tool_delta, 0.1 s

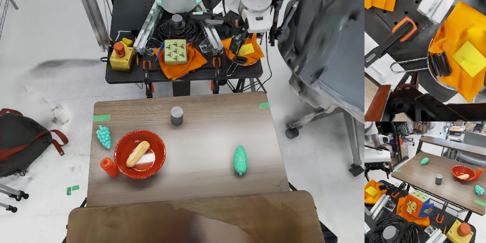R 214 762 690, 2 100 10, 62 -9 78, 86. Camera 862, 0 89 45, 100 0 0

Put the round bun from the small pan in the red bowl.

R544573505503500485501
